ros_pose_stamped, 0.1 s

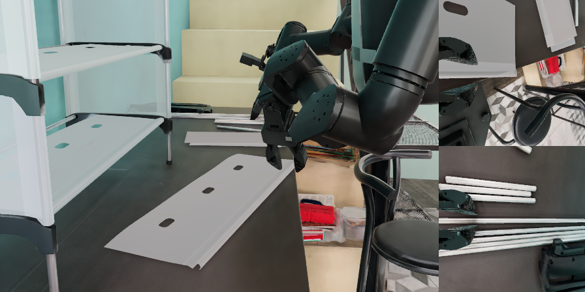R 321 -791 15, 38 -18 -91, 1 -98 19, 20. L 203 -196 13, -16 -55 -82, -96 29 0, 36. Camera 246 951 377, 11 -96 -26, -99 -12 1
right_pose: {position: {x: 0.3212, y: -0.7913, z: 0.0148}, orientation: {x: 0.977, y: 0.021, z: 0.191, w: 0.095}}
right_gripper: {position: 0.0198}
left_pose: {position: {x: 0.2031, y: -0.1959, z: 0.0128}, orientation: {x: 0.568, y: -0.766, z: 0.180, w: 0.241}}
left_gripper: {position: 0.0365}

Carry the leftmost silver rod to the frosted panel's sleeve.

right_pose: {position: {x: 0.3188, y: -0.7901, z: 0.0118}, orientation: {x: 0.978, y: 0.021, z: 0.188, w: 0.093}}
right_gripper: {position: 0.0202}
left_pose: {position: {x: 0.2029, y: -0.1959, z: 0.0128}, orientation: {x: 0.569, y: -0.766, z: 0.180, w: 0.241}}
left_gripper: {position: 0.0361}
